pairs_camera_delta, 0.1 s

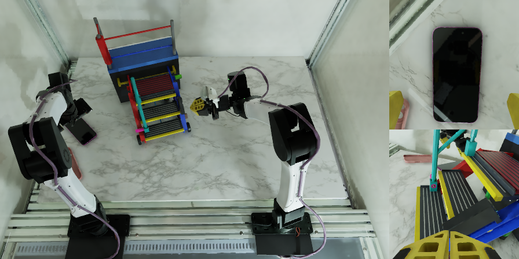R -5 -79 967, -97 14 18, -7 -94 33, 0. L -466 -39 1013, -27 25 93, 70 -62 37, 91. Camera 946, 1 -50 -87

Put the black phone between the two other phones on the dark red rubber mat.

R: position x=+0 y=+0 z=+0 rotation rx=+0.0 ry=+0.0 rz=-0.1 | L: position x=+2 y=+0 z=+2 rotation rx=-0.4 ry=+0.9 rz=+0.0 grip=+1
